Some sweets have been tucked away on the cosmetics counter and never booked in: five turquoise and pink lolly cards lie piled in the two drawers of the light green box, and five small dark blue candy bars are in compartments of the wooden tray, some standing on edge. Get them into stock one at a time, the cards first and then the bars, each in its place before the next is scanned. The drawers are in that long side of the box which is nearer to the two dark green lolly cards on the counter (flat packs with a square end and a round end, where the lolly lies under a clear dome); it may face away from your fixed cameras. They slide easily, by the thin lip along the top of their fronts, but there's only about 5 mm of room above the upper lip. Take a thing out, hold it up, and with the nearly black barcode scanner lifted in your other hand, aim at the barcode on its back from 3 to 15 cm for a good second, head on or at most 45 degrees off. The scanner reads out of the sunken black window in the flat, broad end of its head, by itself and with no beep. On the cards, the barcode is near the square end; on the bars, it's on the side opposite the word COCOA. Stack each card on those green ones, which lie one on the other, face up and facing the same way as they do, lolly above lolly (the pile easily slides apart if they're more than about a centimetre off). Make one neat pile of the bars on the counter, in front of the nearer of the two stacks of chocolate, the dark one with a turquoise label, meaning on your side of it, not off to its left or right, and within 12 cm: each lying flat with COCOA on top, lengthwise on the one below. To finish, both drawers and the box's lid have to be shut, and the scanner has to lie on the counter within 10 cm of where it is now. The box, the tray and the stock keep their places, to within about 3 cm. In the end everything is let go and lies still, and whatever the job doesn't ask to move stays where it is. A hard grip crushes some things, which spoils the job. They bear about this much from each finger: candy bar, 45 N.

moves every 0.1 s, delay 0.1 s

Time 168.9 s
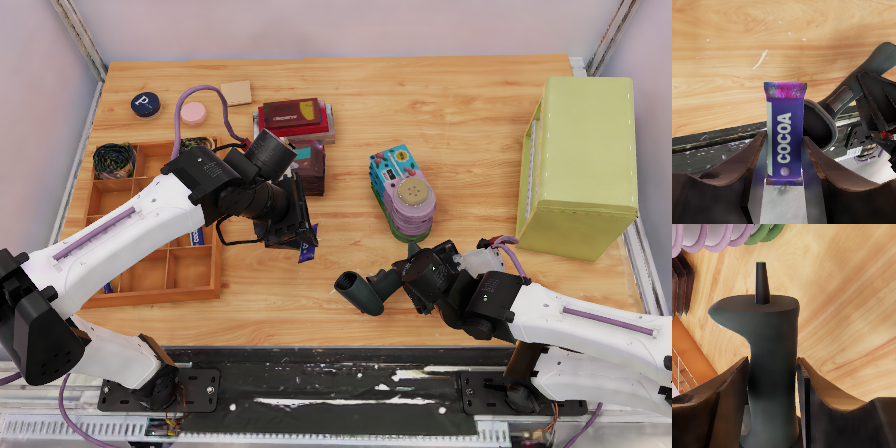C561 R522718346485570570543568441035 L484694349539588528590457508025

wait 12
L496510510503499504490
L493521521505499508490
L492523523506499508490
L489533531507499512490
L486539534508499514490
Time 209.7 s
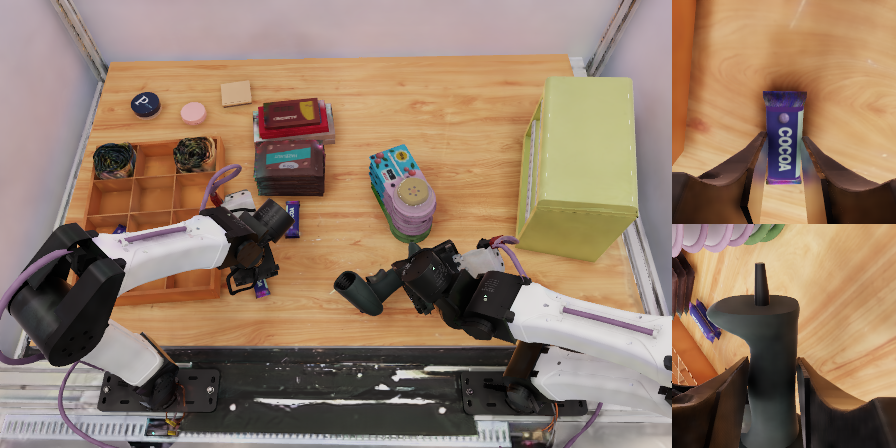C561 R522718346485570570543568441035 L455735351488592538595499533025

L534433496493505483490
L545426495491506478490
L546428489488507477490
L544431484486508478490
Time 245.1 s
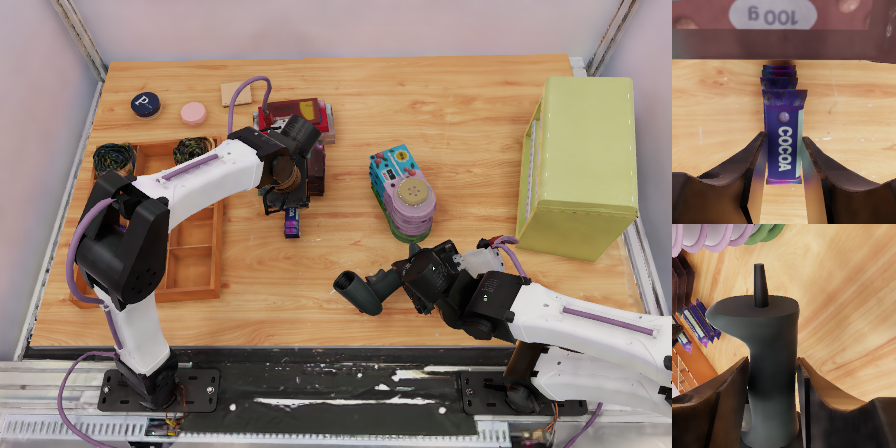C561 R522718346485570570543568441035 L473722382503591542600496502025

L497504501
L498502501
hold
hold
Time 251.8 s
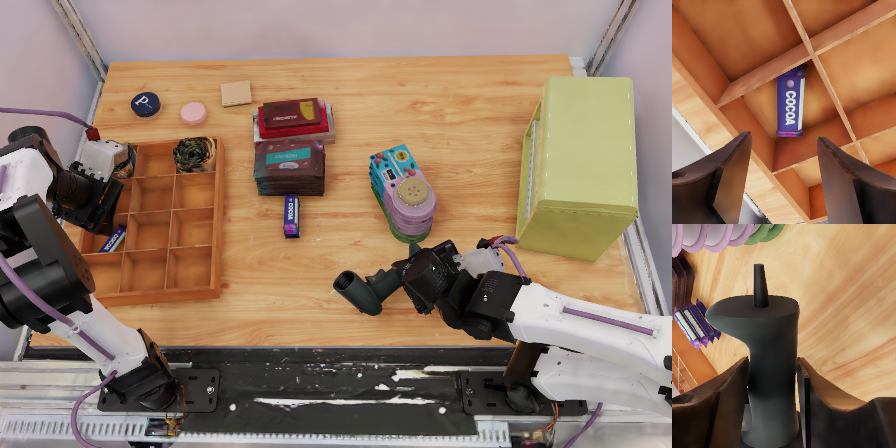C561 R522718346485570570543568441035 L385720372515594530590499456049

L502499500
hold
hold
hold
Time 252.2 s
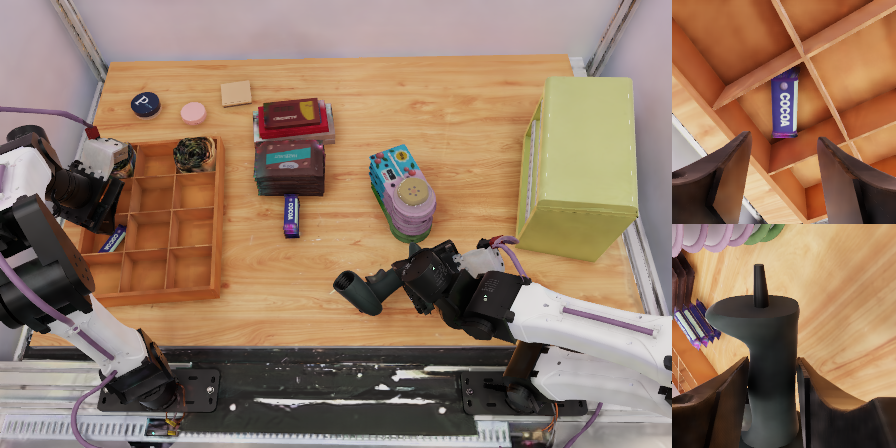C561 R522718346485570570543568441035 L385719372517594530590498456049

hold
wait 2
L499504500504499499488
L499508500507499497488
L500524500507500497491
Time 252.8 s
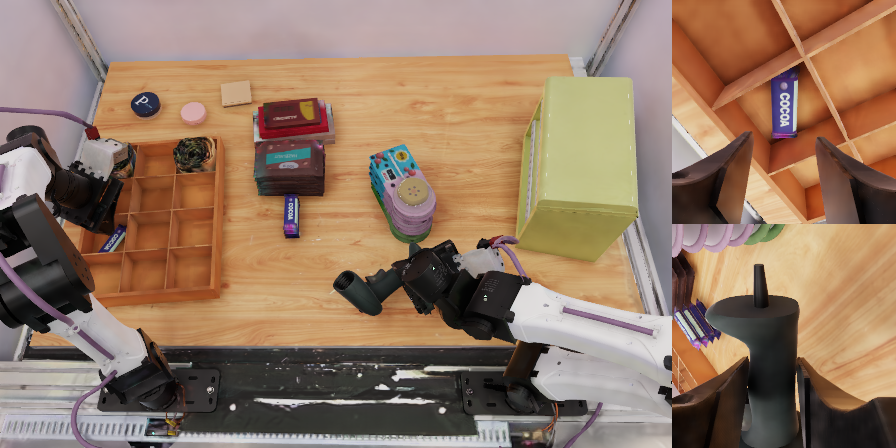C561 R522718346485570570543568441035 L385720373518593531590497457038

L502536500506501498500
L503530503505501500500
L501529506504501501500
L499528507504501501500
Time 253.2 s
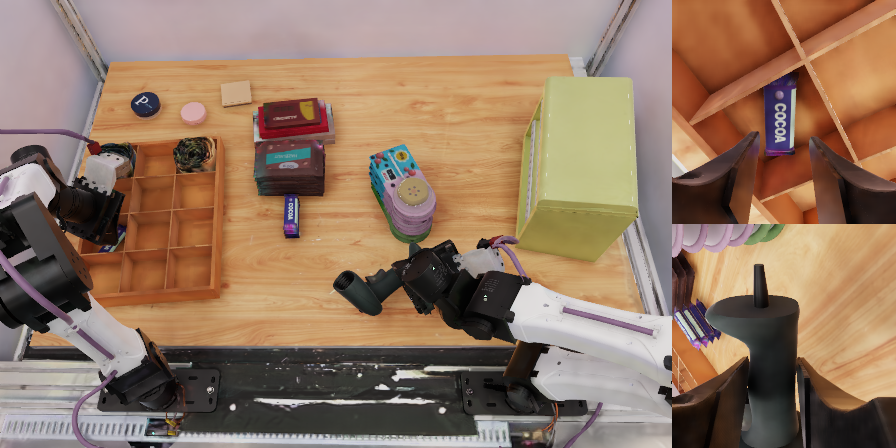C561 R522718346485570570543568441035 L385729371519592533590496457038

L501523505503501500500
L502516502
L502507503
L502504502
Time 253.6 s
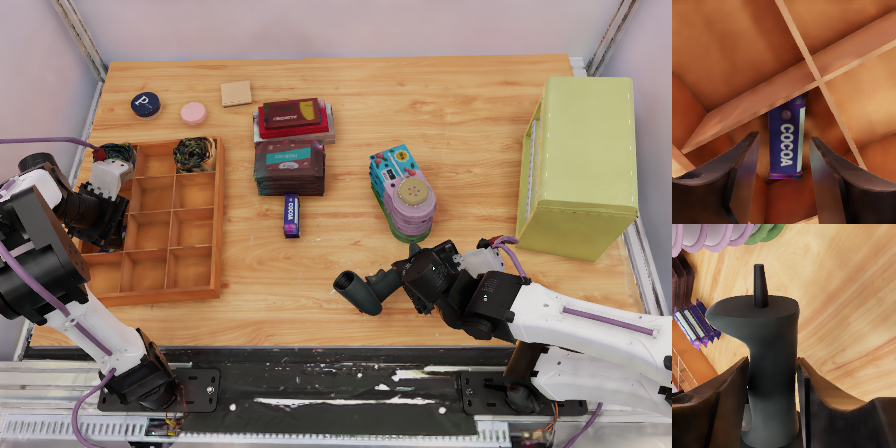C561 R522718346485570570543568441035 L384733373519592534590497457038

L503504500
L503504499
L503504498501500500482
L502503498500500500482
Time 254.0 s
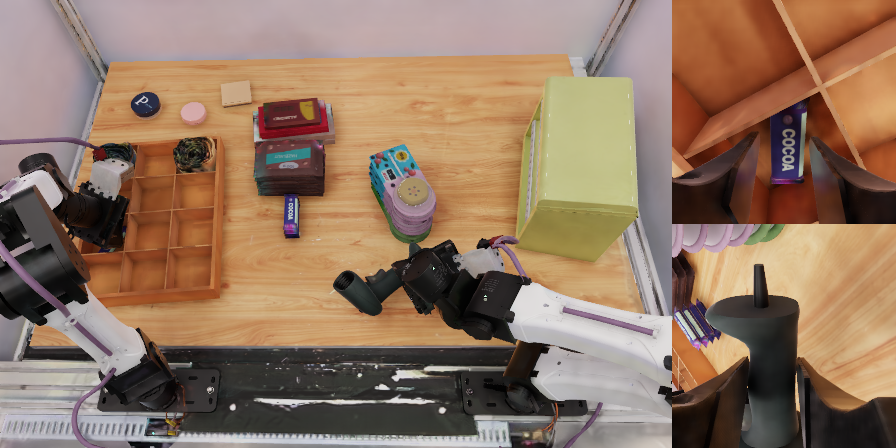C561 R522718346485570570543568441035 L385734373520591535590497456033

L501500499500500501487
L500499500500500501495
L500499500500500501495
L500499500500500501495
L500481500500500501490
L500464500
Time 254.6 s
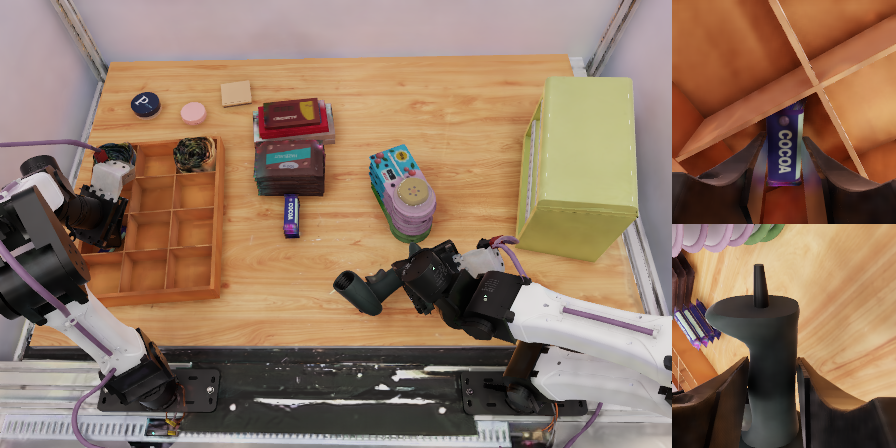C561 R522718346485570570543568441035 L385735372520591535590497456025

L500445499
L498429502
L512438496499498499490
L529455487496496495490
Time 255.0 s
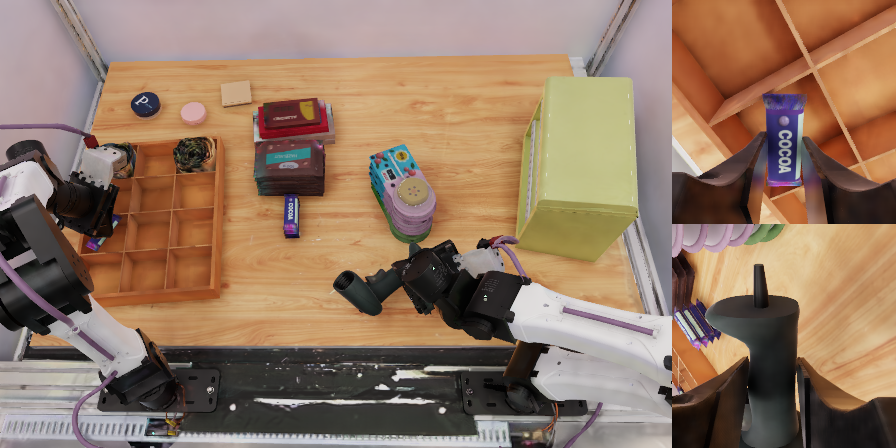C561 R522718346485570570543568441035 L384719374518591538590500456025

L542472480493495492490
L549479479492494491490
L549482479492492491490
L550485478492491491490
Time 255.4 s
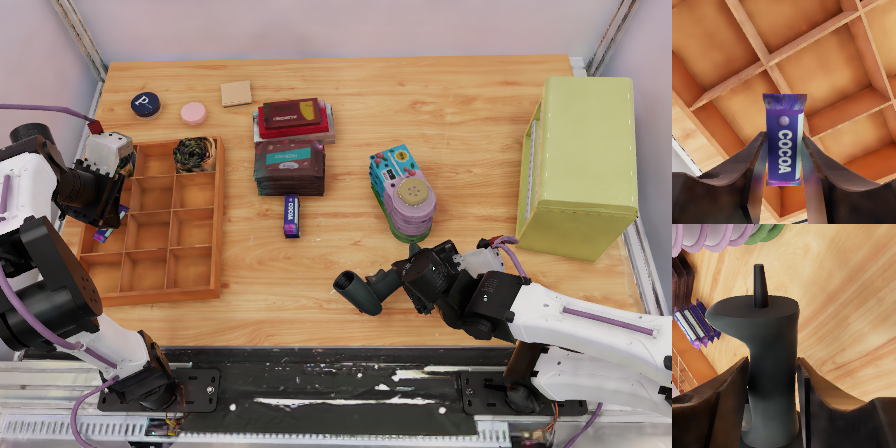C561 R522718346485570570543568441035 L396712371523591535590494457025

L537489481492491492490
L536490482492491493490
L537490483492491493490
L544488482492491493490
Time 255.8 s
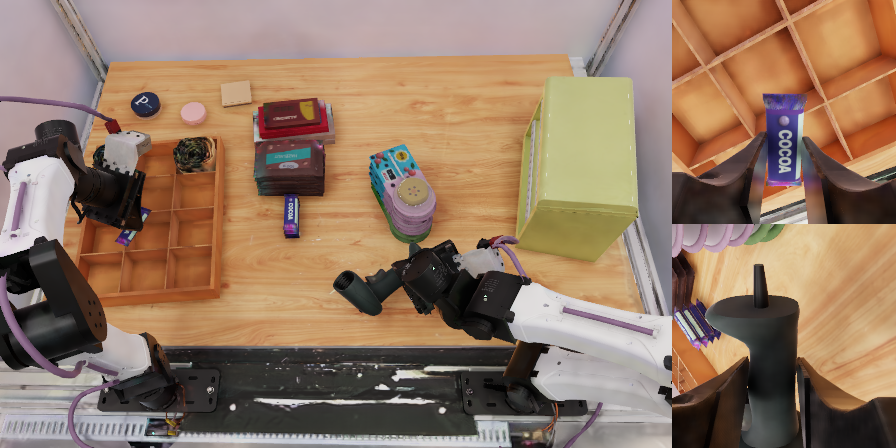C561 R522718346485570570543568441035 L408710367527591532592486463025

L536489484493492495490
L534488485493491495490
L534490485491490496490
L541490484491490495490
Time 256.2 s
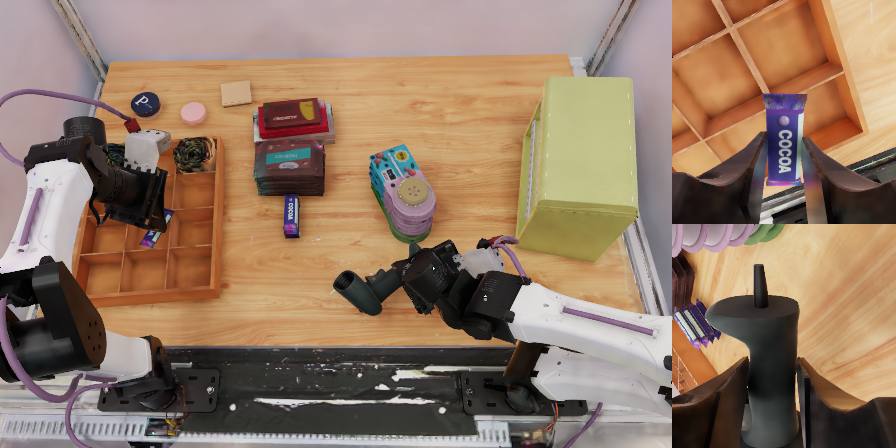C561 R522718346485570570543568441035 L420707365531590530592480466025

L533491486492492497490
L531489487493490497490
L531489487493489498490
L538488487492489498490
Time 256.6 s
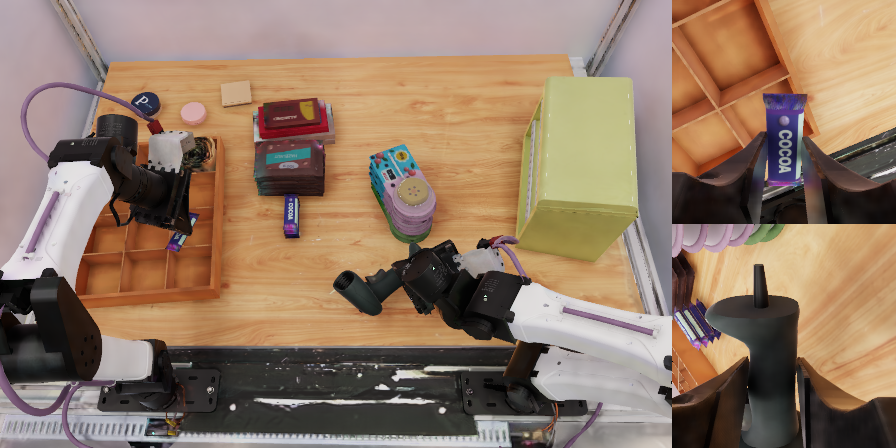C561 R522718346485570570543568441035 L432705361534590526592474471025

L530488489494491498490
L529487491494490498490
L530484493495489498490
L538481492495489497490
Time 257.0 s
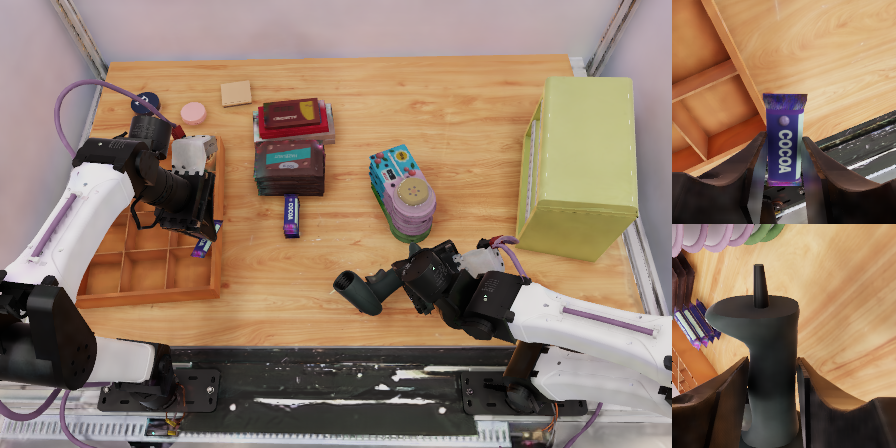C561 R522718346485570570543568441035 L443704357536591521592469477025

L531481495497491498490
L530481497497489497490
L532481498496489497490
L539480497496489496490
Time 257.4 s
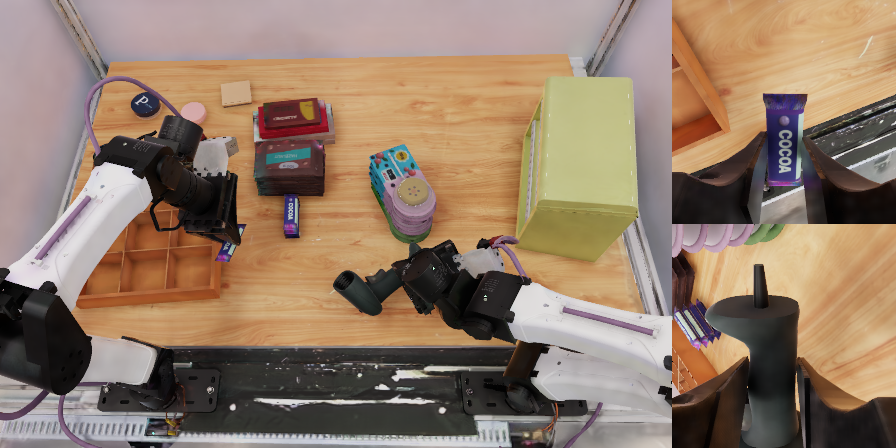C561 R522718346485570570543568441035 L454701354539590518592464483025

L532482499497491497490
L532484500495490497490
L533485502495489497490
L537484502495490496490
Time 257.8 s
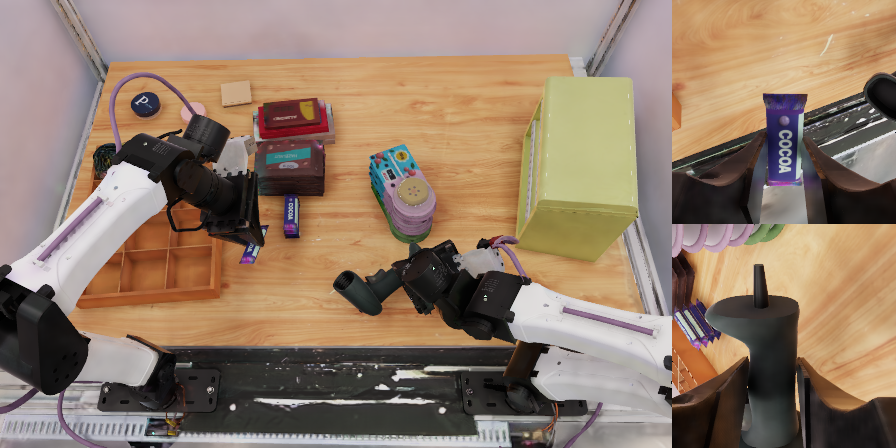C561 R522718346485570570543568441035 L465698352542589516591459489025

L534485500496491497490
L528486503497491497490
L524487505498492497490
L522488506499493497490
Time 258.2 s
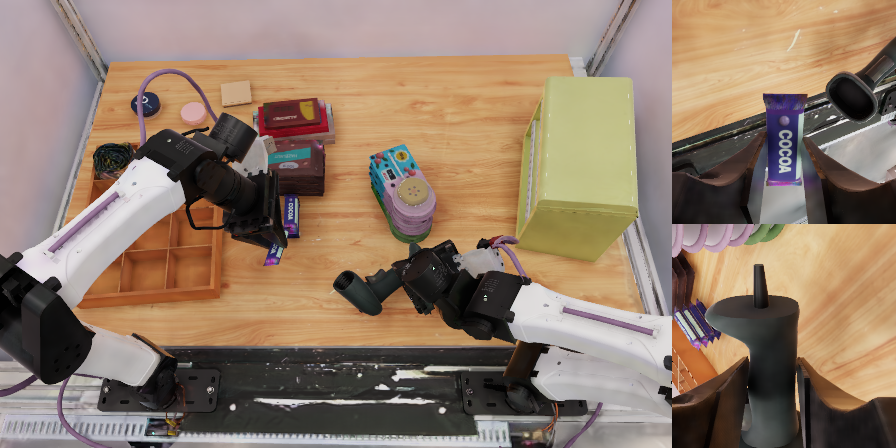C561 R522718346485570570543568441035 L474696349544589513590456495025

L520489506499494498490
L518489507500495498490
L516489507500495498490
L514489507501495498490
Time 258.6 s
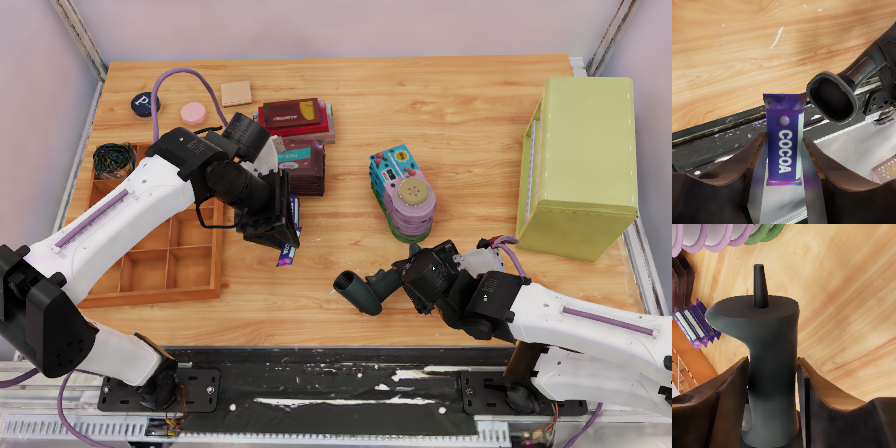C561 R522718346485570570543568441035 L478695348545588511589455499025

L514489507501496498490
L515489507501496498490
L513490508501497498490
L510491508502497498490
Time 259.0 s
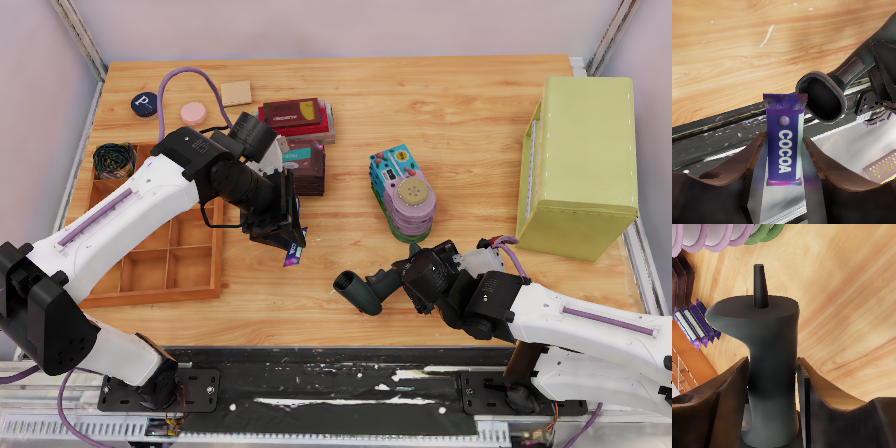C561 R522718346485570570543568441035 L480694348546588511589454501025

L508492508502498499490
L507492508502498499490
L507492507502498499490
L506492507502498499490
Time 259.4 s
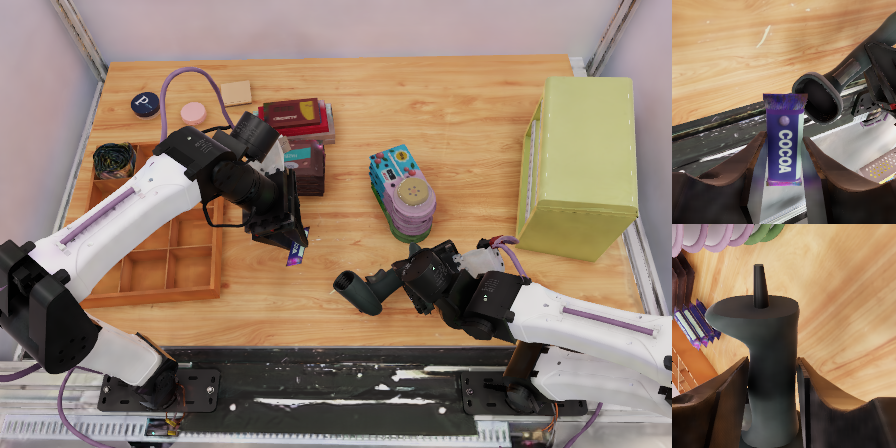C561 R522718346485570570543568441035 L481694348546588511588453502025

L505493506
L502496504
L501499503
hold
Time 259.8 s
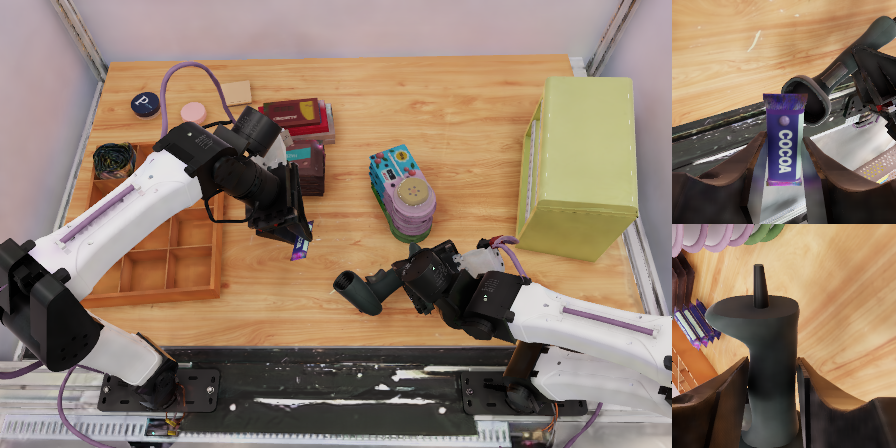C561 R522718346485570570543568441035 L482692350547587513588452503025

hold
hold
hold
hold
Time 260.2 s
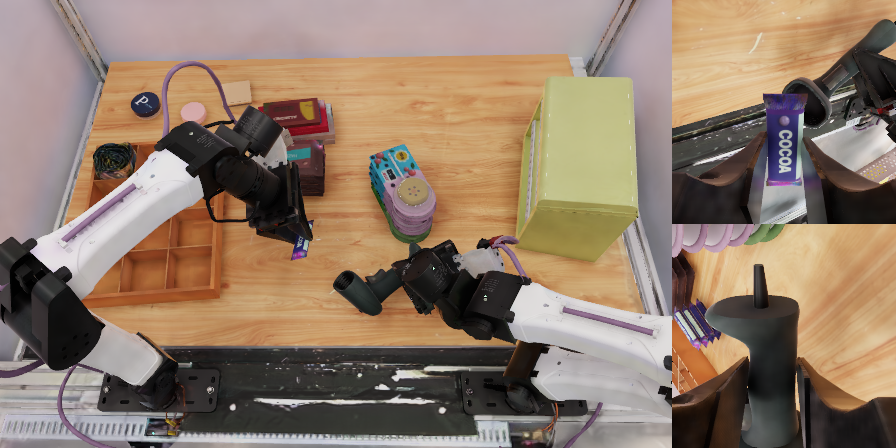C561 R522718346485570570543568441035 L482692350547587513588453503025

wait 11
L496508512503500505490
L492516524506499510490
L488524536509498515490
L485529542511498518490
L485524537511498515490
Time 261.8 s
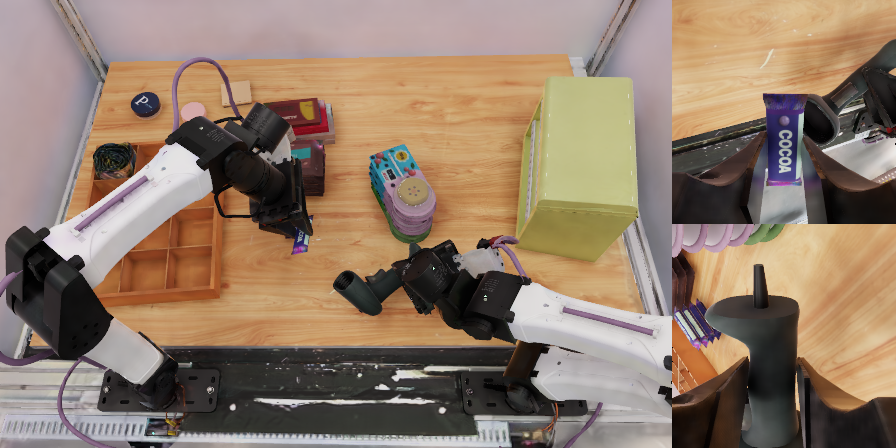C561 R522718346485570570543568441035 L481697356538591517592462502025

L484522540512498515490
L483522542512498516490
L484520541511498515490
L482523543511497516490
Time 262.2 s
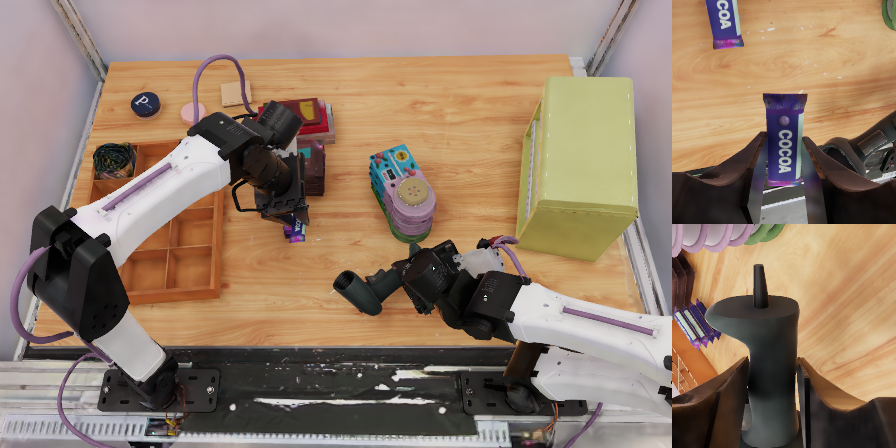C561 R522718346485570570543568441035 L479704366525593526597474500025

L481523543512497517490
L481519541512497515490
L483519538511497514490
L483517533510497513490
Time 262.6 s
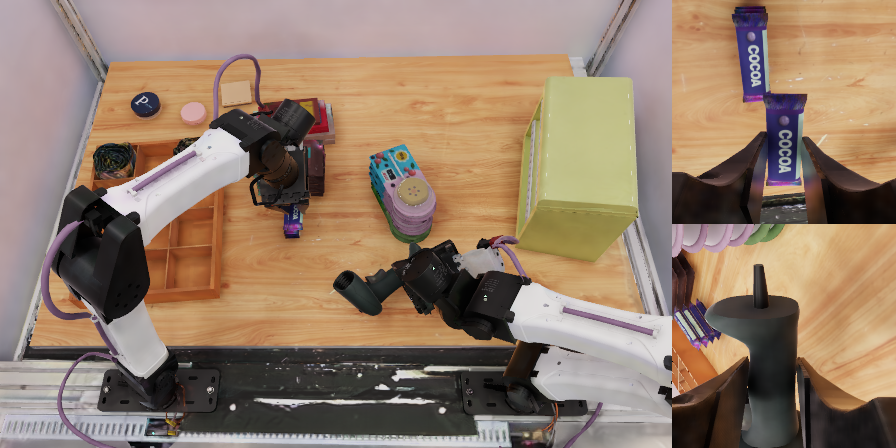C561 R522718346485570570543568441035 L476710375512593533599487500025

L485515529509498511490
L487512524507498509490
L488511518505498507490
L489511514504498505490
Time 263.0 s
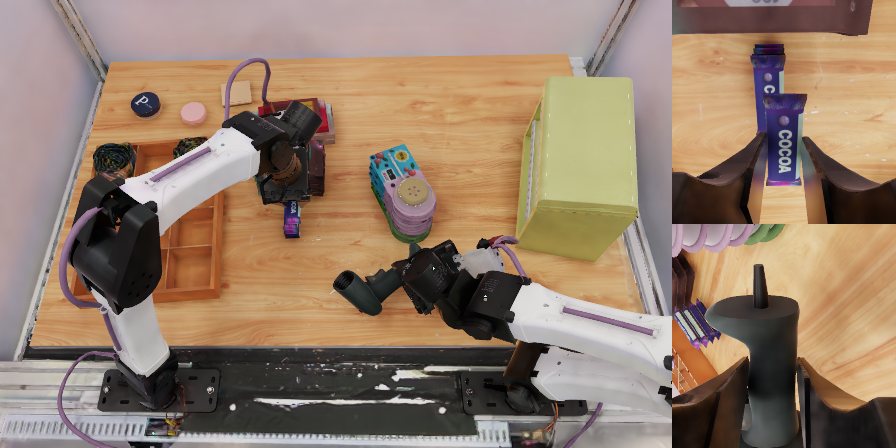C561 R522718346485570570543568441035 L475714380505592538600494501025

L490511511503499504490
L490510508502499504490
L489510505501499504490
L487510503500499504490
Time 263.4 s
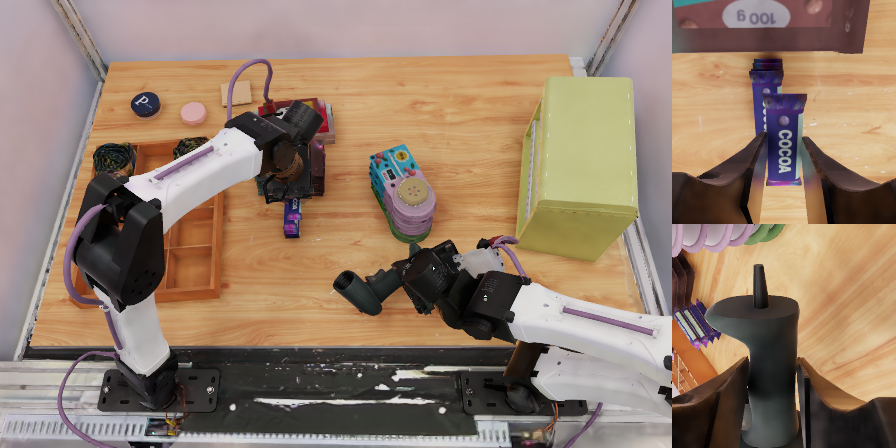C561 R522718346485570570543568441035 L475715383506591541600494500025

L487510502500499504490
L487513502500499505490
L487516501499499505490
L488518500499499504490
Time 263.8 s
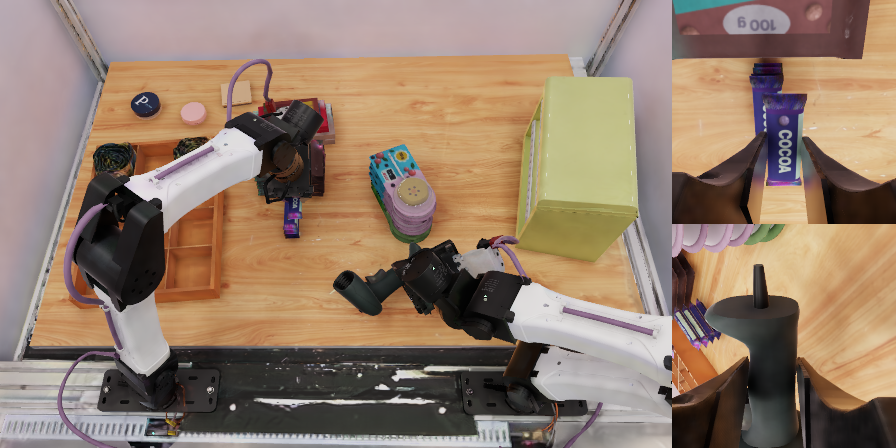C561 R522718346485570570543568441035 L475715383505591542600494501025

L490519500499499504490
L490516499499499503490
L491513500499499503490
L491510500499499503490
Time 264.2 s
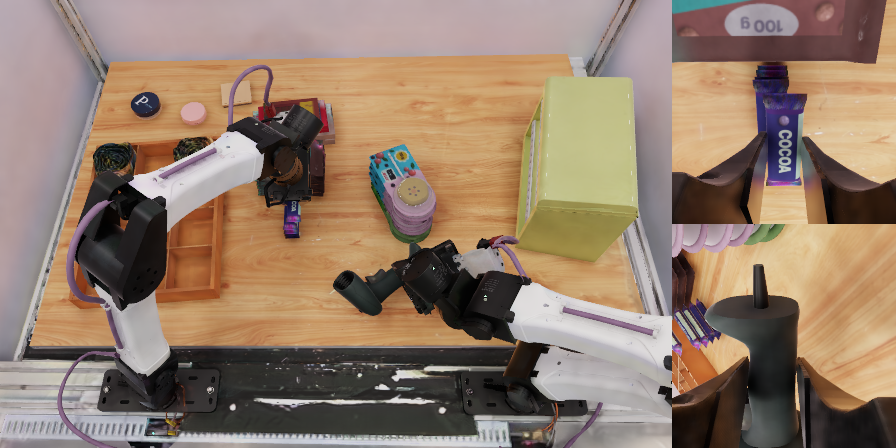C561 R522718346485570570543568441035 L474718383504591542600495501025

L491508500499499503490
L491509499499499503490
L491509499499499503490
L492508499499499503490
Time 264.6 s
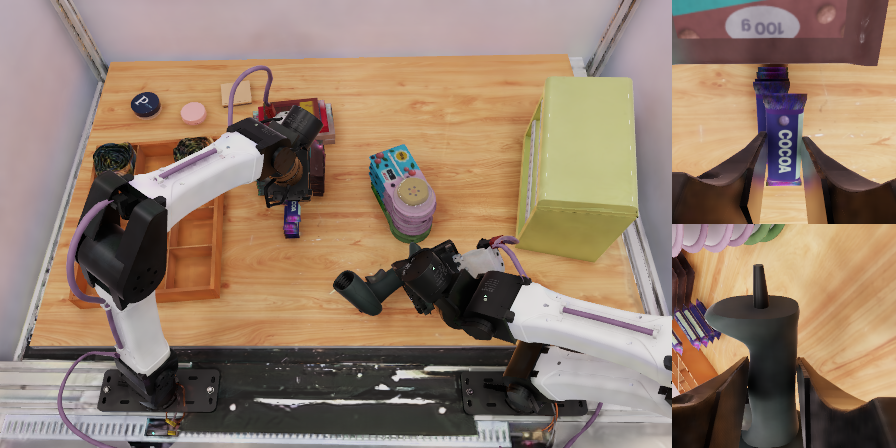C561 R522718346485570570543568441035 L473719383504591542600495501025

L494505499
L497502500
hold
hold
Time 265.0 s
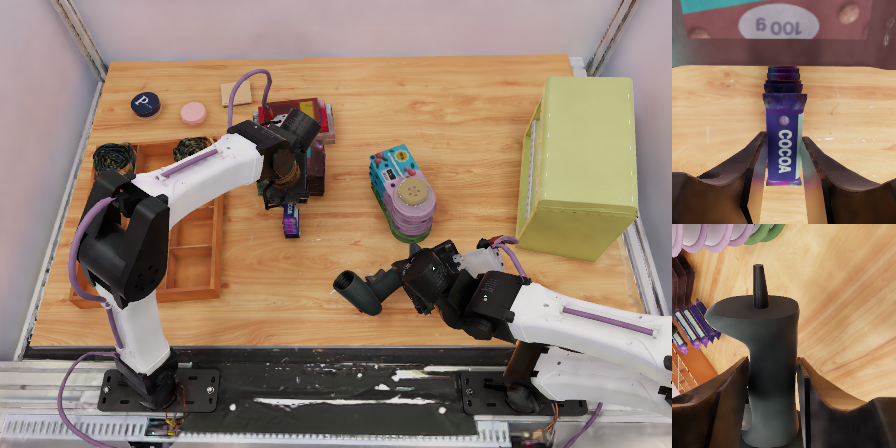C561 R522718346485570570543568441035 L472720383502591541600497502025

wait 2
R497501497494502499490 L500501500
R495502493487503498490 L501504500
R492502491480505497490 L501503500
R490500488476506497490 L501502500
R490501487473506496490
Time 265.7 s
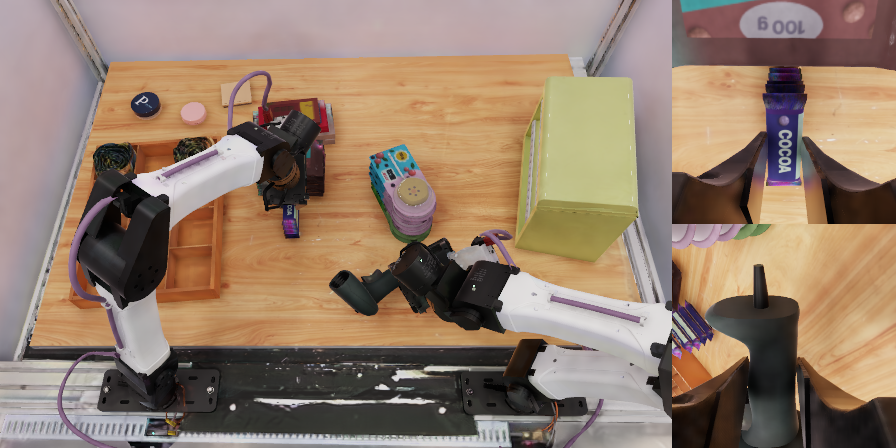C561 R519717345489578561543559432035 L472721383502591541600498502025

R492503485471506494490
R489507483470505492490
R485509481469503491490
R483511481469503489490 L500501500500500500525
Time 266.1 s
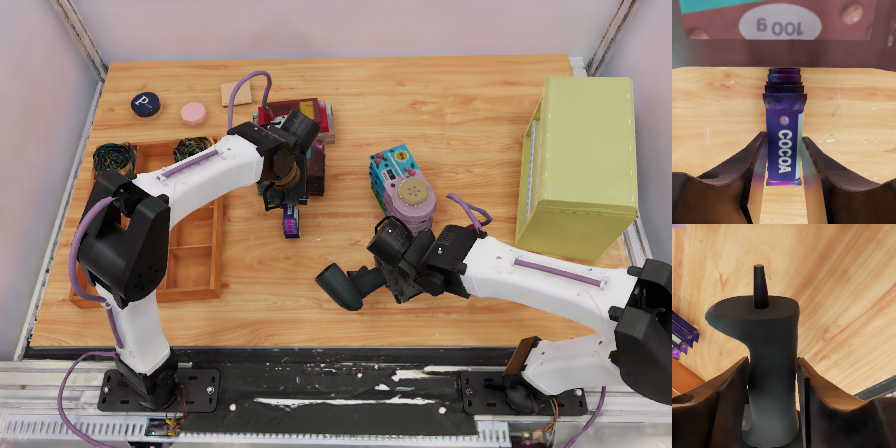C561 R513718345496591541542539418035 L472721383502591541600497502025

R484511483469504488490 L500501500500500500525
R489514489471505486490 L500491499500500500522
R495516494473507485490 L500480499
R504522492479506488490 L496469499
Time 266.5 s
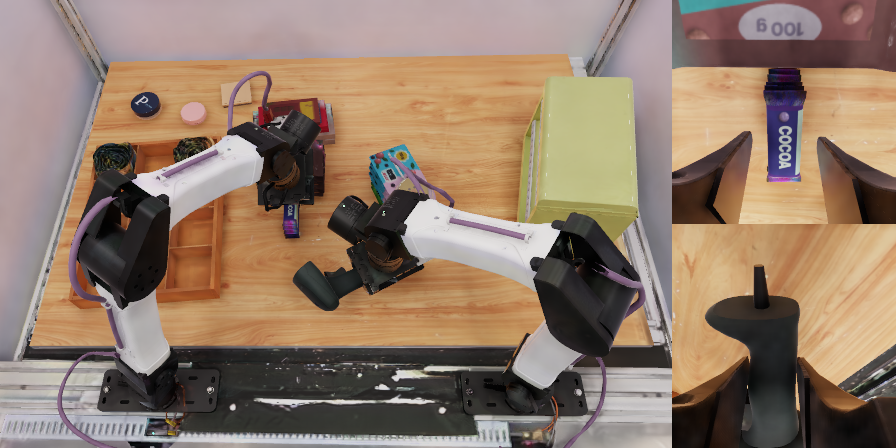C561 R504722346506598520542515411035 L472721383501591541600498502049

R510526489485505491490 L494458500
R514518484489503494490 L481457502
R513510484491502495490 L467460500
R512507486492502496490 L459464498
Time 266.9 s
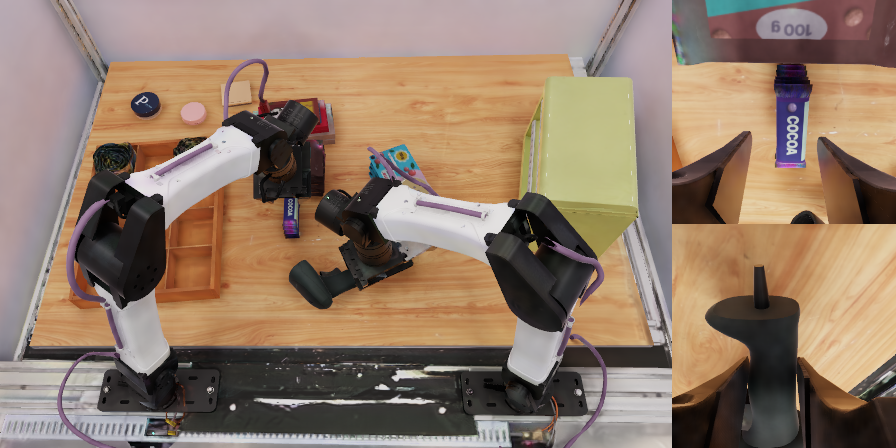C561 R504727346510599512540507409035 L467715384499592540600500503049

R511507487493502496490 L458465496501502498521
R511507487493502496490 L459471491500504498521
R511507487493502496490 L462476489498505498515
R511510488494502496490 L461478489498505498500
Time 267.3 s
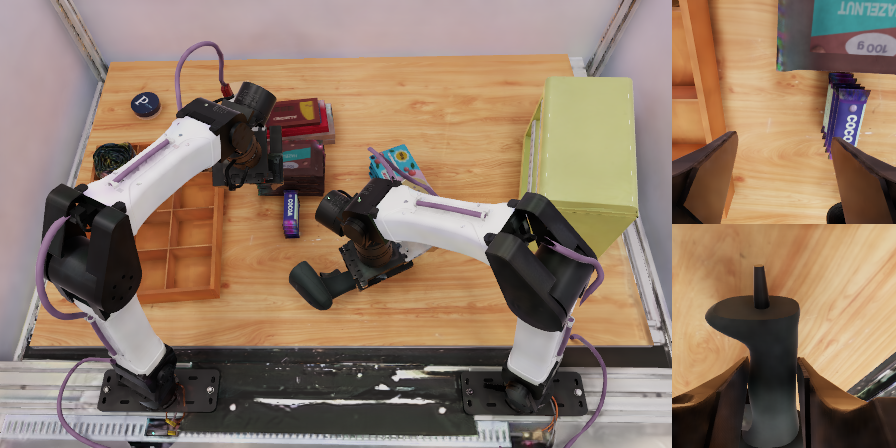C561 R504727346510599511540506409035 L453707386498591542600500506070

R510511490495501496490 L462477490499505498500
R507510493497501497490 L471480489499505497500
R504510496 L485484489499505497500
R502511498 L498488490499505497500
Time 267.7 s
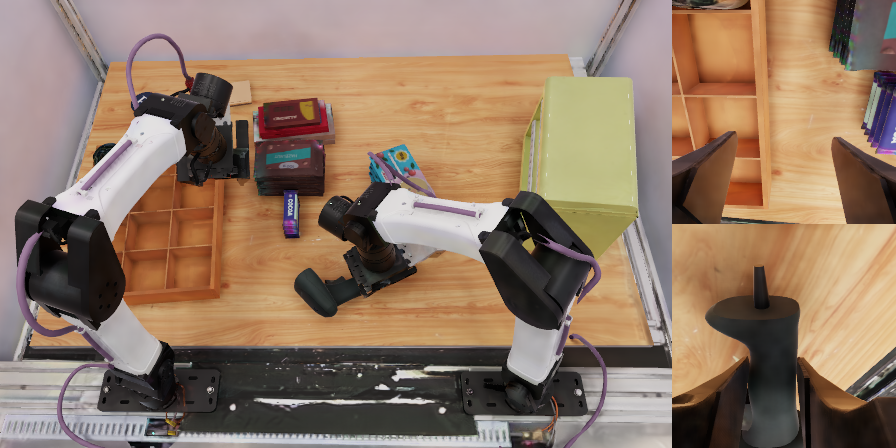C561 R506731343513599507540501408035 L441703386497591542600501506070

R500509500 L505491490499505497500
R499506501 L506492491500504497500
R498502502 L506491492500503496500
R498500501 L506491492500503496500
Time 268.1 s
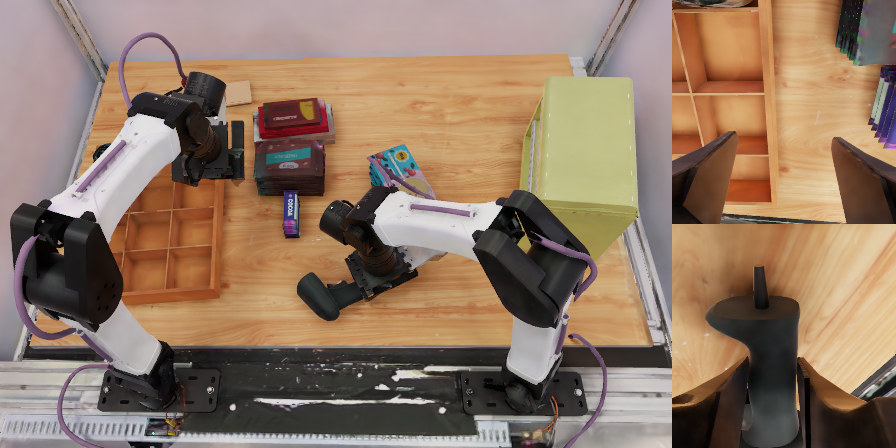C561 R507733343514599506540500408035 L441704385498591540600501504070

R499500501500501501535 L505491494501502497500
R499500501500501500535 L504493496
R499500501500501500534 L502496498
hold
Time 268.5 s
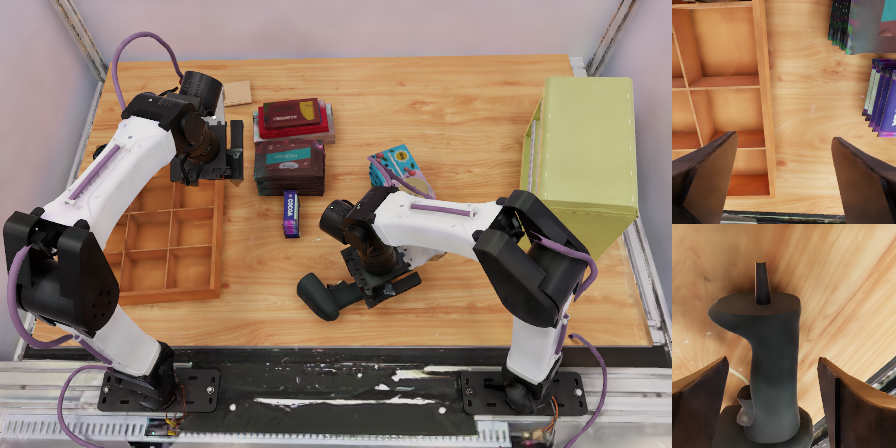C561 R507733343513599506540500408069 L441701384501591542600498502070

hold
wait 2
R500489500
R500478500
R501469500
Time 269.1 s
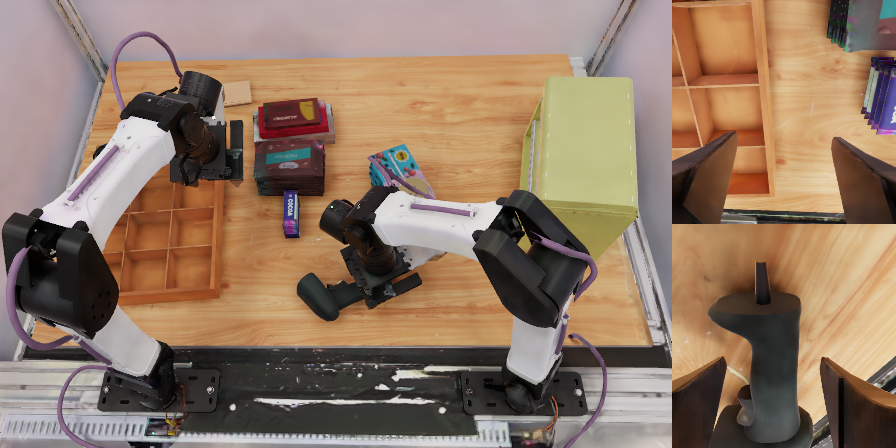C561 R506732343513599506540500408069 L441701383501591541600498502070

R502465499
R504468497
R506469496
R505472496
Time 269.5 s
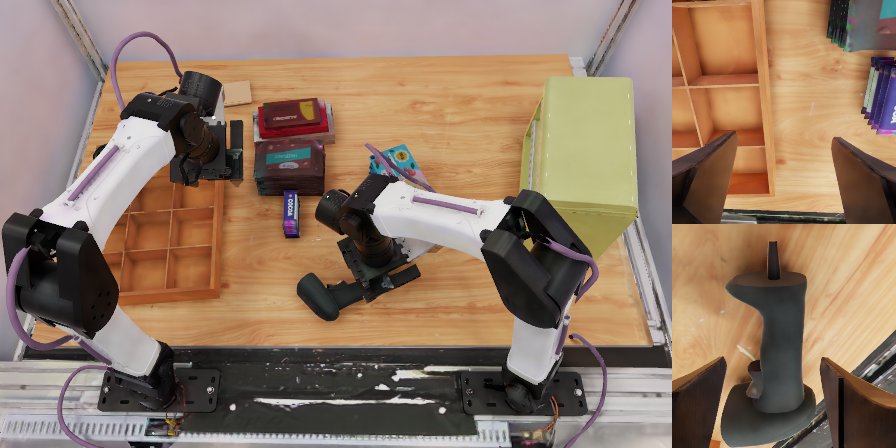C561 R505725344514599505540500408069 L441701383501591541600498502070

R505474497
R504476497
R504477497
R504478497
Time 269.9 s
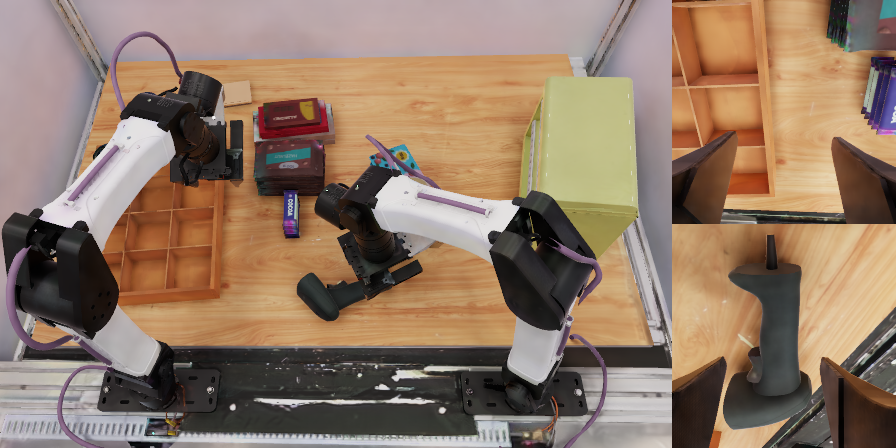C561 R506721344515599505540499408069 L441701383501591541600498502070

R503477498
R503479498
R502482498
R503485498
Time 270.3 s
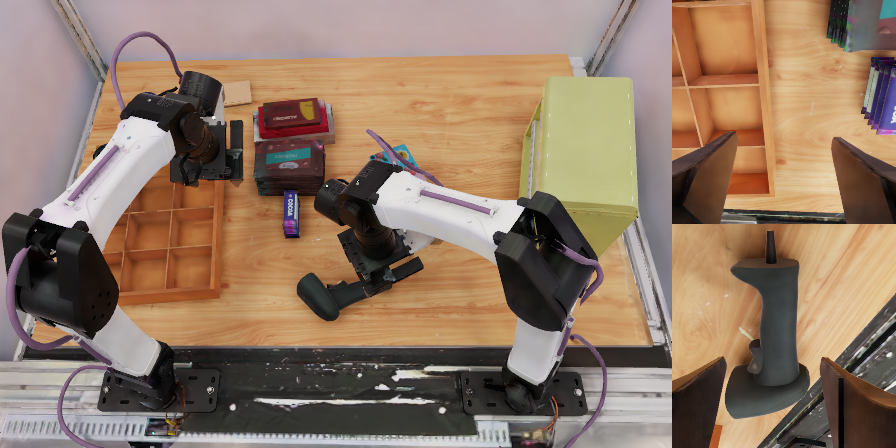C561 R506719343515599505540498408069 L441701383501591541600498502070

R503487498
R502487499
R502487499
R501488499
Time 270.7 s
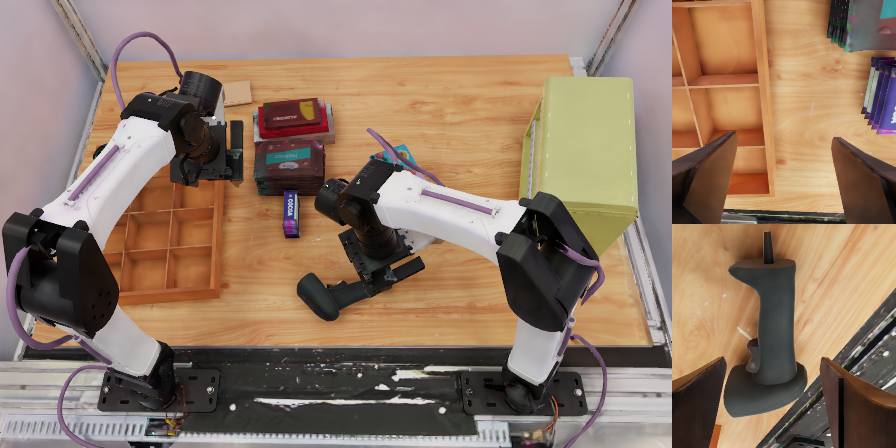C561 R506717343515599505540498408069 L441701383501591541600498502070

R501492499
R501497500
hold
R500502500
